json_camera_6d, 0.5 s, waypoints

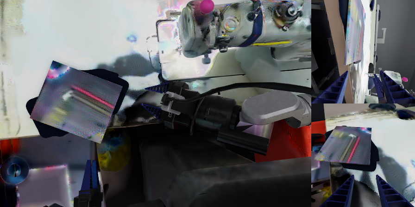R -26 -18 620, -89 -22 41, 25 -97 4, 42. L -177 165 621, -8 -97 24, 4 -25 -97, 59. Camera 705, 5 -3 -100
{"right": {"position": [-0.026, -0.018, 0.620], "rotation": [-0.391, -0.135, -0.910, 0.252, -0.967, 0.035], "gripper": 0.042}, "left": {"position": [-0.177, 0.165, 0.621], "rotation": [-0.996, 0.071, -0.057, 0.038, -0.246, -0.968], "gripper": 0.059}}

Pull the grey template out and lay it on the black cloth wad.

{"done": true}
